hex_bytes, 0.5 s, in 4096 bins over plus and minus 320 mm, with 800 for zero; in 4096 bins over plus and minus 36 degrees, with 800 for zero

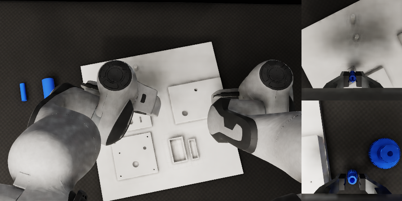R 261 1097 233, 0 100 0, 100 0 5, 24. L -74 1089 227, 0 100 -1, 96 0 -27, 12. Camera 1121, 0 98 21, 100 0 0

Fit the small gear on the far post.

7D980479C800800800EA47CE7F47827FF7E87FDA5F
